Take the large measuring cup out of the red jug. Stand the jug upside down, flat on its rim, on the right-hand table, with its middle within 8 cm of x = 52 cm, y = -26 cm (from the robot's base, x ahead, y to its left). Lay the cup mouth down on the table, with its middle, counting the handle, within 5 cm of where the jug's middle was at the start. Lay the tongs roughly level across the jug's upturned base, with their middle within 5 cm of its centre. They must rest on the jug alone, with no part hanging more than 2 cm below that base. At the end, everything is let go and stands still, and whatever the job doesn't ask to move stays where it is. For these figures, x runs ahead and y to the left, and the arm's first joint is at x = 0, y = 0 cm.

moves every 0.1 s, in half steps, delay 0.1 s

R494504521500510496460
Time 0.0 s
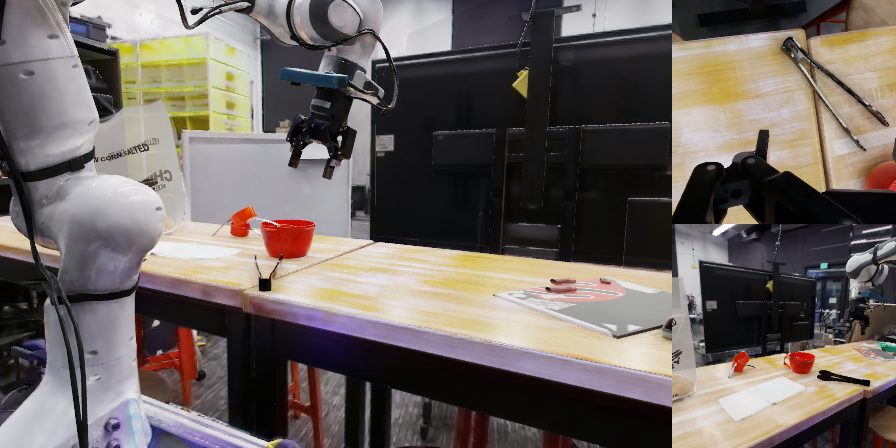C508 R485510471469595494424479562088e419438395

R487508543501522494460
R476512573502536487460
R466514593503546486469
R457518611503558481479
R452518621504564479489
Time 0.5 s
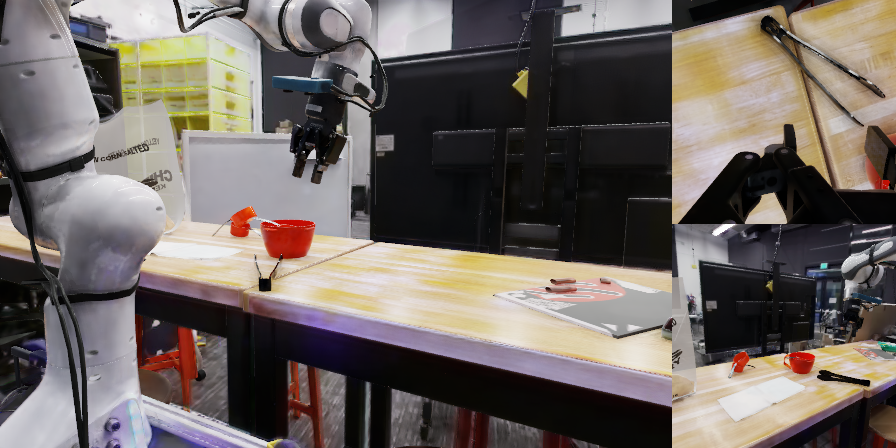C508 R483512481474597499435484574050e418438396

R450520625504570479500
R449518627504570479500
R454518618505568482500
R460518610505564482500
R471518593502556483500
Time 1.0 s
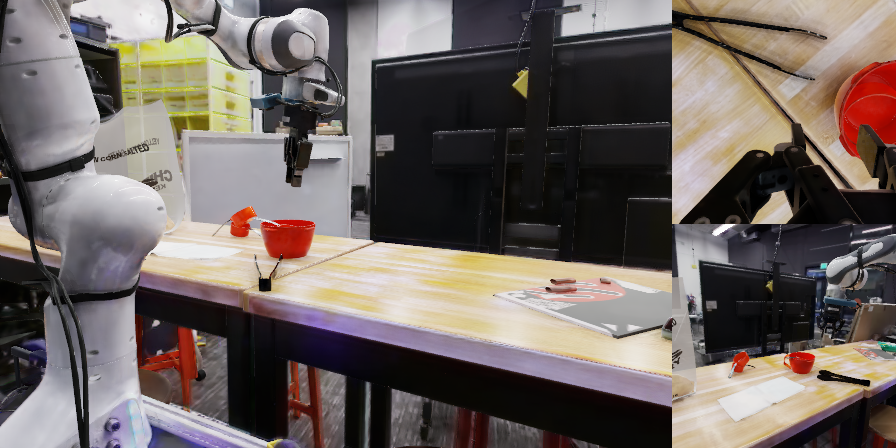C508 R474516505489599509468488594044e415438399

R480516579501548485500
R490512551499532488500
R500506527499518493500
R506500510499510497500
R509494505499506497500
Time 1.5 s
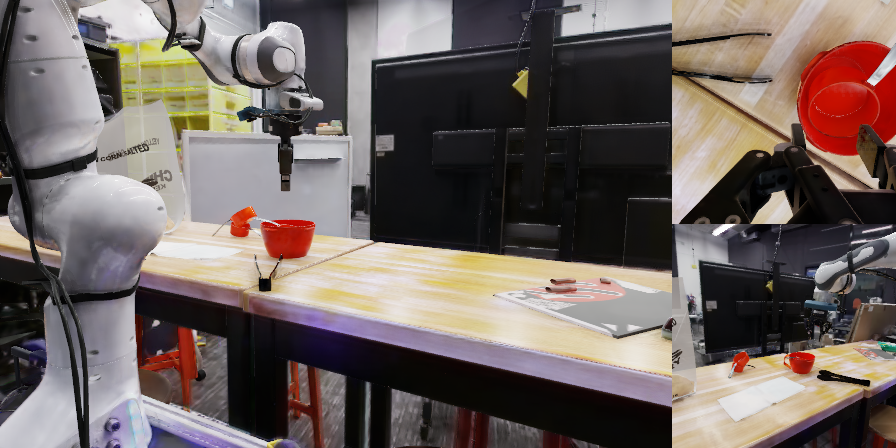C508 R469519516498599511489489599044e415438403

R509494505
R509494505
R507494504
R505496503
R504498502
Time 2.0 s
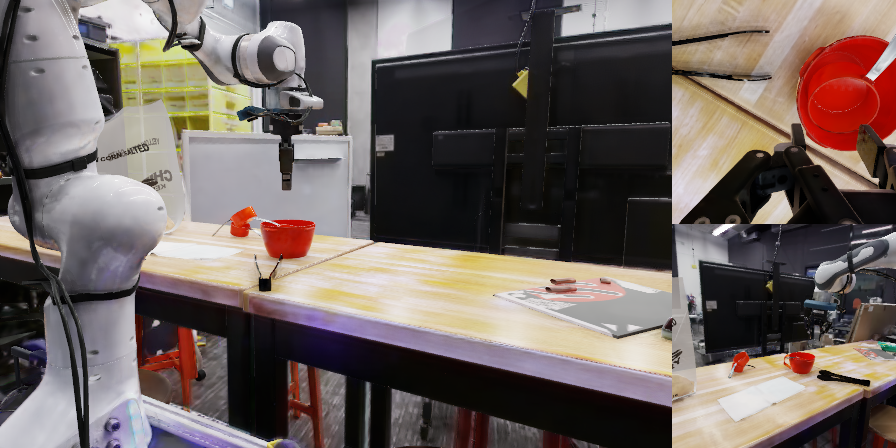C508 R470518517499599511491489599044e415438403

hold
hold
hold
hold
hold
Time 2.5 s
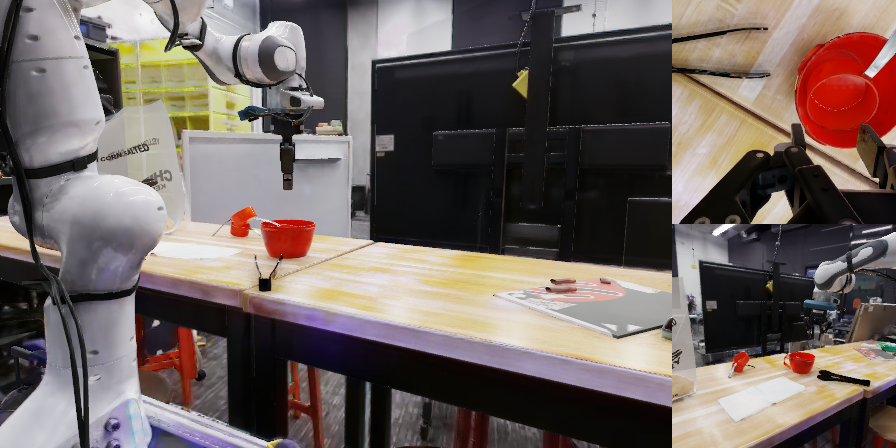C508 R471518517499599511492489599044e416438404

hold
R497522496
R497546496
R496580494
R496606494
R496616491
R496616491
R496598491
